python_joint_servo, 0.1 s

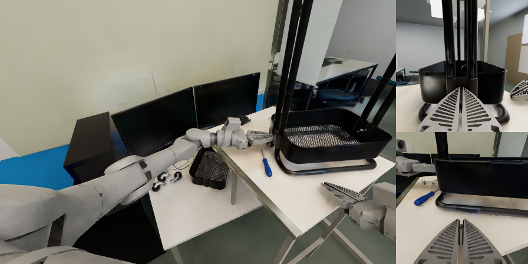R joints -115 -56 28 -129 51 -4 2, 467 -291 26, 84 33 -42, 37 -93 0, 7. L joints 6 22 55 -51 -46 -14 -55, 642 -126 103, 22 -97 -7, -98 -22 0, 3. Base. Head 13 36. Camera 46 35 548, 79 22 -58, 20 -98 -9
right.servo_j([-2.003, -0.984, 0.488, -2.244, 0.894, -0.076, 0.032])
right.gripper.move(0.007)
left.servo_j([0.107, 0.389, 0.962, -0.894, -0.794, -0.248, -0.952])
left.gripper.move(0.003)
base.move(0.000, 0.000, 0.000)
head.move(0.223, 0.633)

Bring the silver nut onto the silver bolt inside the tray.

right.servo_j([-2.007, -0.983, 0.494, -2.249, 0.896, -0.080, 0.032])
right.gripper.move(0.003)
left.servo_j([0.107, 0.388, 0.962, -0.893, -0.794, -0.249, -0.952])
head.move(0.224, 0.634)
